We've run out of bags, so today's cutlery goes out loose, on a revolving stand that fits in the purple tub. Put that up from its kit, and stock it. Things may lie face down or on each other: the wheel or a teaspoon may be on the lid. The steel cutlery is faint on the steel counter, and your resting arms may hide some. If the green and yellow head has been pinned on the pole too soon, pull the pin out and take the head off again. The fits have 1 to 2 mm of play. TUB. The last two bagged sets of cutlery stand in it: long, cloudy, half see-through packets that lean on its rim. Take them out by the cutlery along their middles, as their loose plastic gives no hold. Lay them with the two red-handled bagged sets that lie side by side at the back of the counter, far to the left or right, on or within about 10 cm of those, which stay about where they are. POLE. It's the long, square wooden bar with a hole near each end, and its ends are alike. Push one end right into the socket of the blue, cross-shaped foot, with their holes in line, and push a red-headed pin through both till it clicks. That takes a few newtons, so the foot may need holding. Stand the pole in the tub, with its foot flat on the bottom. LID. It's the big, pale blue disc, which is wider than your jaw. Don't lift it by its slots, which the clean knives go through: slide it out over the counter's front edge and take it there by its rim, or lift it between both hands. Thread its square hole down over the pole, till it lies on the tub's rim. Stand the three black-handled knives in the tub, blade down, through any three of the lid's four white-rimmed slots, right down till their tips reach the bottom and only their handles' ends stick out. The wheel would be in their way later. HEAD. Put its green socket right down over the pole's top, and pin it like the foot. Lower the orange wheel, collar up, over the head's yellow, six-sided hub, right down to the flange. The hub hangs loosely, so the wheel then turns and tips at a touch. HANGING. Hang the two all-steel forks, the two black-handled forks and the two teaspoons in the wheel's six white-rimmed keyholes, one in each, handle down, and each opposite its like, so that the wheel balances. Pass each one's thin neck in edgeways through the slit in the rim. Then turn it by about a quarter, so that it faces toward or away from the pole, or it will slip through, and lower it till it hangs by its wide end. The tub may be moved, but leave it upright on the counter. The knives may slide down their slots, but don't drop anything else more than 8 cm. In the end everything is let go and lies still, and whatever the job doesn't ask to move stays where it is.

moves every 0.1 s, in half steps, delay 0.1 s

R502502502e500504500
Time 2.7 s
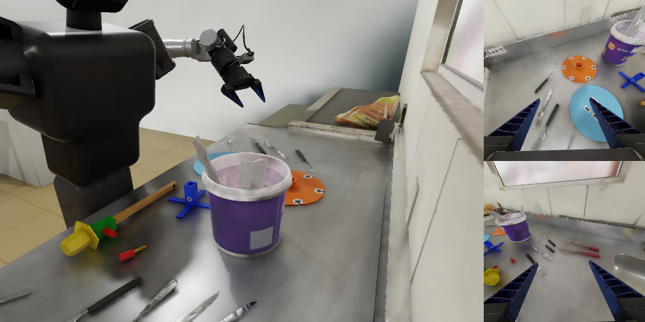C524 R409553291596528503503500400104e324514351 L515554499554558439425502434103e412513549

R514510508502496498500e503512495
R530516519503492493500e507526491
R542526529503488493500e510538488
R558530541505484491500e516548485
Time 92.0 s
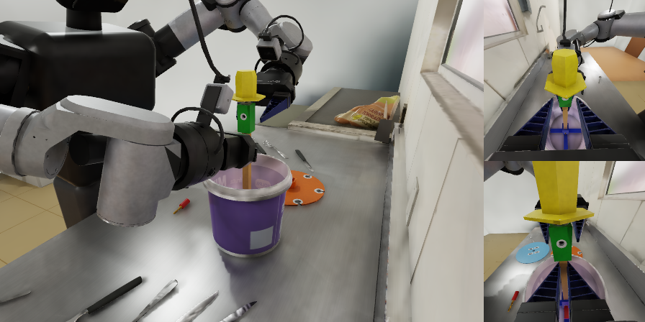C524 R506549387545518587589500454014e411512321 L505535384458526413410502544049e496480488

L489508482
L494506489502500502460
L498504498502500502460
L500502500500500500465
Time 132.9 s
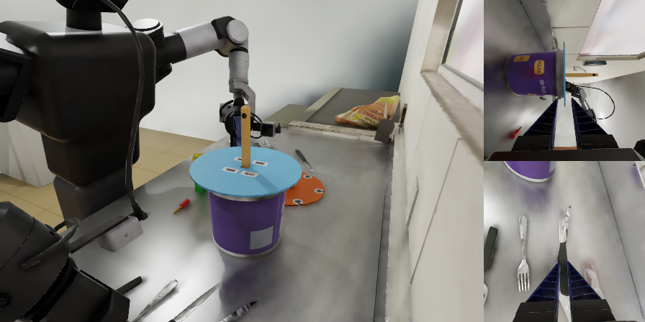C524 R474588309552582523576467444016e380501317 L502561418508500400500400500029e493502519

R543422464447474462490e455488508
R546402472443470461490e457482509
R550382494440466459490e460476513
R549370512436462460490e464472514
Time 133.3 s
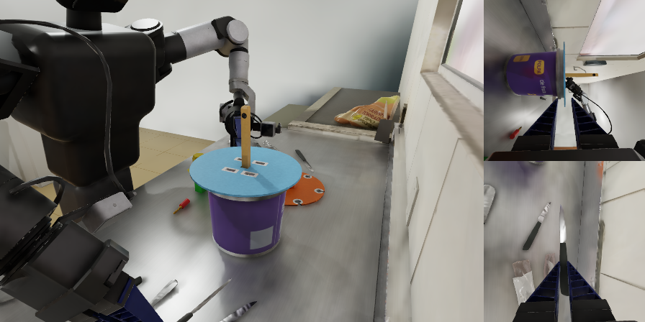C524 R483569301572569503569430482016e371497319 L502561418508500400500400500029e493502519

R546362545436456460490e468468516
R543364572437454462490e474466517
R533374600439452466490e480466516
R525388626444448469490e487466516
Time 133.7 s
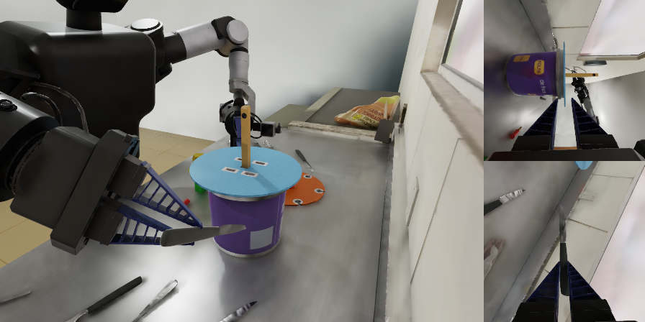C524 R493540312589546501542418539016e365490322 L502561418508500400500400500029e493502519

R513408636449448472490e492466515
R503430639458452477490e498464514
R494454631464456482490e504464513
R486468612473462486490e506464513
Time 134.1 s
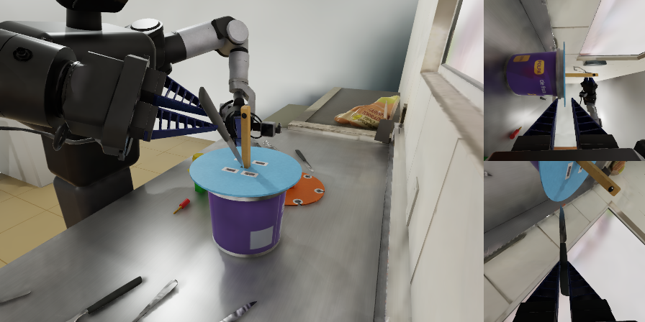C524 R495521339593531520505435576016e363485324 L502561418508500400500400500029e493502519

R485484594478468492490e508478509
R491492556487482494490e502494502
R497498519498494498490e502498500
R499500504
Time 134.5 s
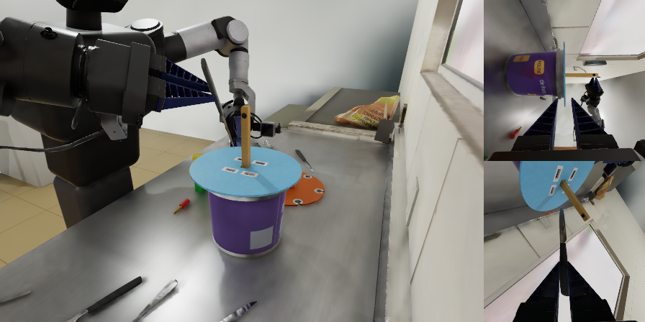C524 R493518355590529533487446583016e364480326 L502561418508500400500400500029e493502519

hold
hold
hold
R503494491497500496490e500498500
R508480478491500493490e503488506
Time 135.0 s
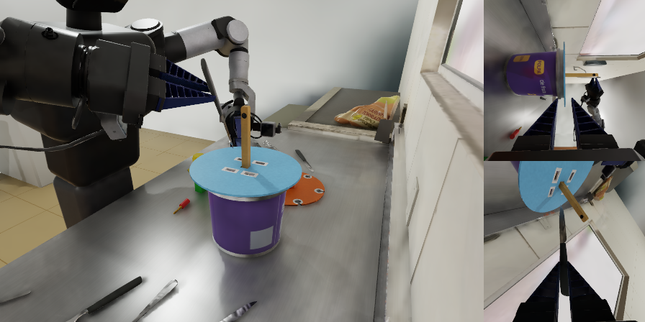C524 R493518355590529533487446583016e364480327 L502561418508500400500400500029e493502519

R514464463480498489490e510472512
R519448458471492483490e519458519
R522446464463486484490e532450523
R525452482457478487490e547446527
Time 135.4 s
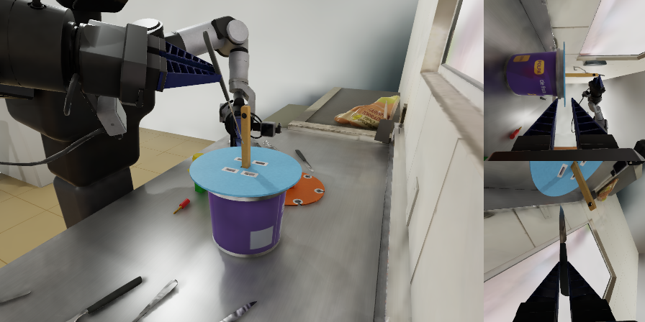C524 R496509349591526533478462590016e368473330 L502561418508500400500400500029e493502519

R528462511456466489490e566448527
R527486538455458496490e581456525
R523512563458450501490e593468523
R516534581465444506490e603482521
